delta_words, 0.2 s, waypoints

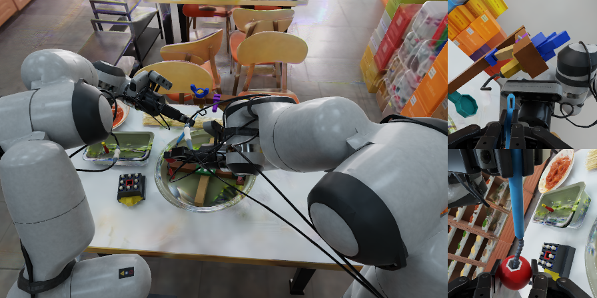R -164 720 556, -91 33 25, 40 84 37, 41. L -105 657 643, 88 14 -46, -19 -79 -59, 10. Camera 952, 0 78 63, 100 0 0

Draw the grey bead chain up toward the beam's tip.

R left 10 down 26 away 18 tipaway 8 ccw 2 tipright 4 close 39 L left 8 up 1 away 3 tipaway 7 ccw 4 tipright 2 close 10
